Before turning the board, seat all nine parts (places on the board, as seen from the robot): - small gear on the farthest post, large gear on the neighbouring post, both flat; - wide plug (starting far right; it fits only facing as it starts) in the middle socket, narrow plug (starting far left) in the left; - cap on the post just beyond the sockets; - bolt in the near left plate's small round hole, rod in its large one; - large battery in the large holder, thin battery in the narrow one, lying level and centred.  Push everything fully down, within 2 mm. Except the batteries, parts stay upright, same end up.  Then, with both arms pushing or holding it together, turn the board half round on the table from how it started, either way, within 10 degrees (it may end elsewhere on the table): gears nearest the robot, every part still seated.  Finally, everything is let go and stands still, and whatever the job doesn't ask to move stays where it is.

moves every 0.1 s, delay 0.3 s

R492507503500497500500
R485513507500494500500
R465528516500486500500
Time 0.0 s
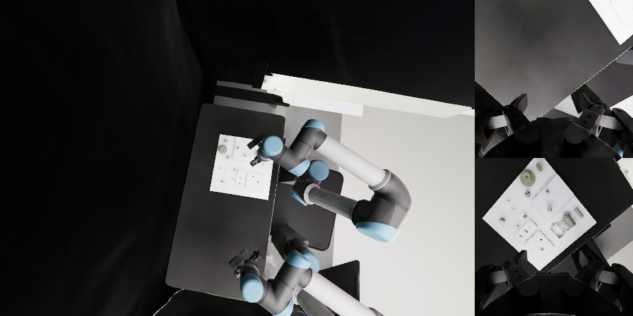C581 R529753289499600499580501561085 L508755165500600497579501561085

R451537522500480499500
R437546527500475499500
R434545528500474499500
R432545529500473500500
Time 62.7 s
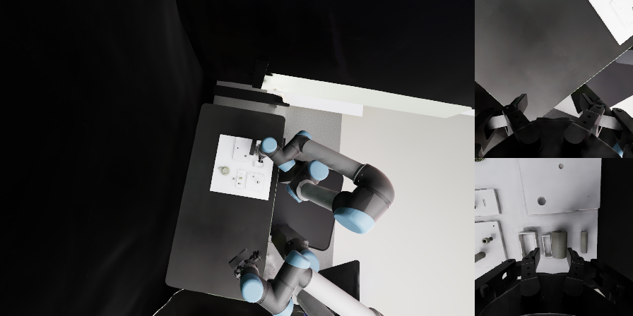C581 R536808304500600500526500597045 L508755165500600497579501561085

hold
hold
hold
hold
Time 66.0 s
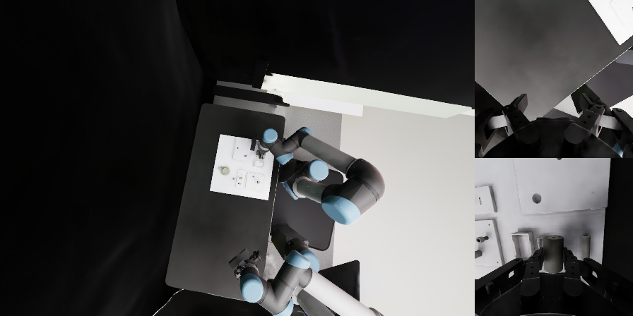C581 R536813305497599487523513597030 L508755165500600497579501561085

R497510471507497499490
R499509487503499499490
R500505493
R501502499
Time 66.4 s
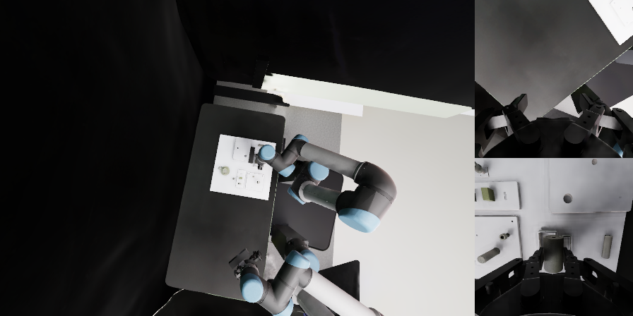C581 R534811292500600498518502598030 L508755165500600497579501561085

hold
hold
hold
hold
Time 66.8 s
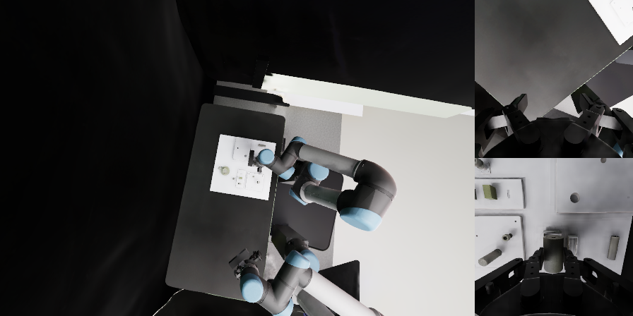C581 R534813289500600500517500598030 L508755165500600497579501561085

R501503499
R501505499
R500506499
R500506500
R500506500
R500506500
R499505500
R499504500
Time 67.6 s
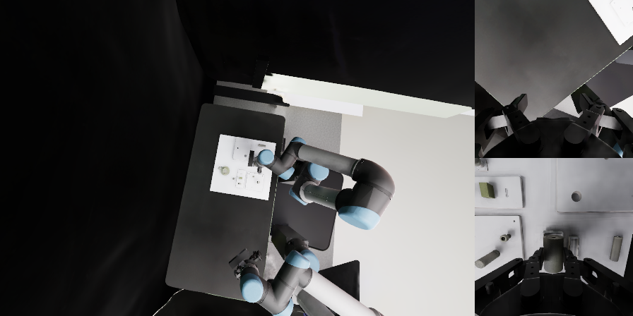C581 R534815289500600500517500598030 L508755165500600497579501561085

R499504500
R500504500
R500505500
R500504500
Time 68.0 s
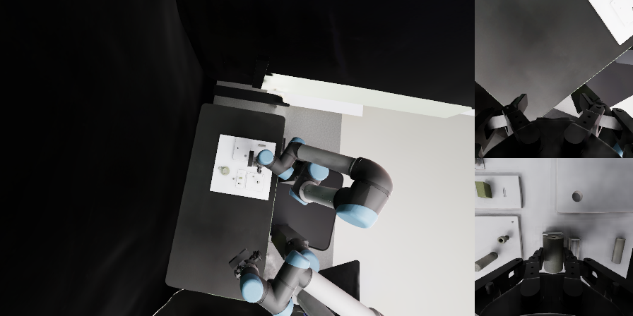C581 R533816289500600500517500598030 L508755165500600497579501561085

R500503500
hold
hold
hold
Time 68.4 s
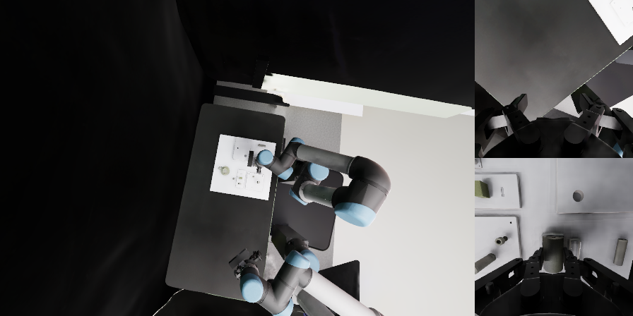C581 R533818289500600500517500598030 L508755165500600497579501561085

R500500500500500500514
R500500500500500500512
R500489500
R501479501500500500496
